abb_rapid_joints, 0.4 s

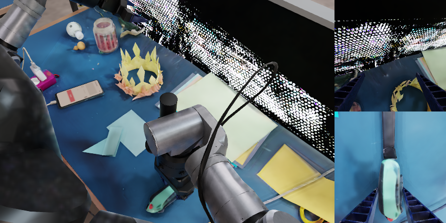R joints -49 -48 66 -111 -55 82 -14, 255 -148 21, 1 0 -100, -6 -100 0, 47. L joints -22 29 18 -104 43 70 105, 537 308 226, 79 -24 -56, -28 -96 2, 103. Camera 67 -325 720, 41 43 -80, 72 -69 0
T_ROB_R: MoveAbsJ [-48.7,-47.6,66.3,-111.2,-54.9,81.9,-14.3], vmax, fine, tool0;
T_ROB_R: g_MoveTo 47.1;
T_ROB_L: MoveAbsJ [-22.0,29.4,17.6,-104.5,43.3,70.4,105.1], vmax, fine, tool0;
T_ROB_L: g_MoveTo 103.4;

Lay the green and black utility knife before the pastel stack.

T_ROB_R: MoveAbsJ [-48.0,-47.1,66.7,-110.4,-54.0,81.1,-14.1], vmax, fine, tool0;
T_ROB_R: g_MoveTo 19.7;
